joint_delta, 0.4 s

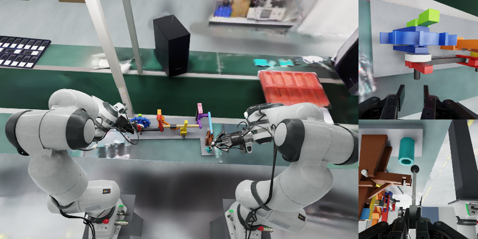R joints -27 9 19 -152 68 116 21, 354 -193 153, -5 87 -50, -100 -6 -1, 13. L joints 8 7 -7 -147 -52 142 43, 431 274 118, 3 -50 -87, 5 -87 50, 33. Camera -132 6 1185, 53 0 -85, 4 -100 2

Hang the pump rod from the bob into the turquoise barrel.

R501503502509499504504488 L500500500500500500500501
